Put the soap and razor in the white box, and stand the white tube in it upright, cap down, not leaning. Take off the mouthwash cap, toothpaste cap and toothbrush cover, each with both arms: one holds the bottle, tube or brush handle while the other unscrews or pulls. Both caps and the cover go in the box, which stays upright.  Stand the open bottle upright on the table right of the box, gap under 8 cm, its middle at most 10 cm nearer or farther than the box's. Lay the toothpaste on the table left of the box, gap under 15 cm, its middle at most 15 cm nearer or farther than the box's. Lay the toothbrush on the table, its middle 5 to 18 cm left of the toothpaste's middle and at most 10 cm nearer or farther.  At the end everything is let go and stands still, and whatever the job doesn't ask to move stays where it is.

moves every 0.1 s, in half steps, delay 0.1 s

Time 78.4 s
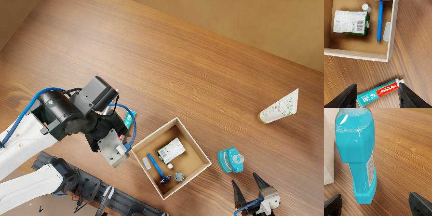C574 R569672243481535592596488524069 L472655270541590483426522437044

R585408528491538482495 L492492502505506496500
R578398555502532504494 L493492499
R575384577511528517500 L493494499
R565390597514526529495 L493494499
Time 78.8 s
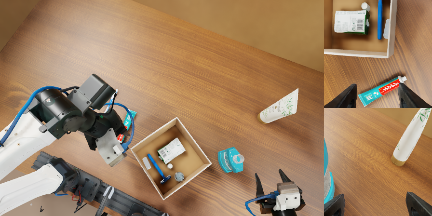C574 R582657250500536593596474510062 L472655271541589483424524439044

R558400610516528537500 L493494499
R551434611512536543500 L496494500
R551456604509544542500 L498496501
R546474591509544536500
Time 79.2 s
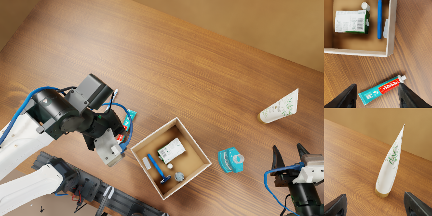C574 R587647266504529595599484501059 L471655271542589484425525439044

R546480580509540527500
R541490551507532519500
R534496528503522512500
R524488513504514505500
